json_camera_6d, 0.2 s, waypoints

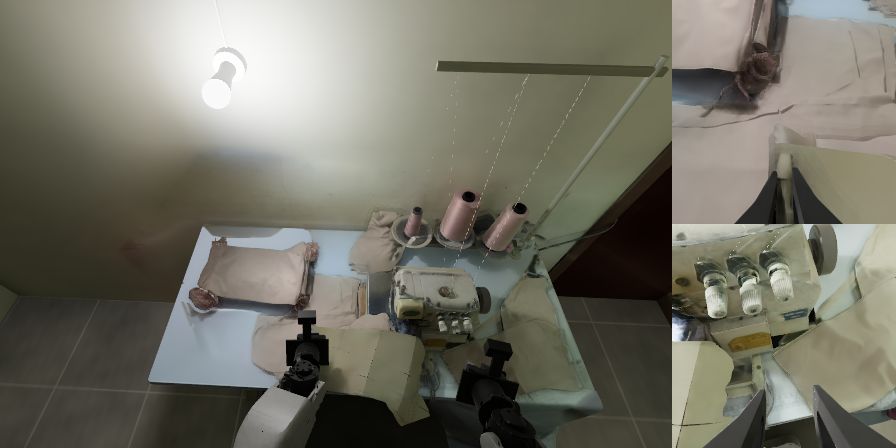R 303 312 723, 16 -12 98, 97 19 -14, 29. L -70 296 883, -2 -15 99, 100 -1 2, 9. Base. Camera 982, 0 -60 -80
{"right": {"position": [0.303, 0.312, 0.723], "rotation": [0.173, -0.973, -0.152, 0.972, 0.193, -0.135], "gripper": 0.029}, "left": {"position": [-0.070, 0.296, 0.883], "rotation": [-0.005, -0.989, -0.147, 1.000, -0.008, 0.020], "gripper": 0.009}, "base": [0.000, 0.000, 0.000]}

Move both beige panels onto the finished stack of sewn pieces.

{"right": {"position": [0.303, 0.312, 0.723], "rotation": [0.172, -0.973, -0.156, 0.971, 0.194, -0.139], "gripper": 0.030}, "left": {"position": [-0.063, 0.264, 0.851], "rotation": [-0.013, -0.985, -0.175, 1.000, -0.016, 0.015], "gripper": 0.000}, "base": [0.001, 0.000, 0.000]}
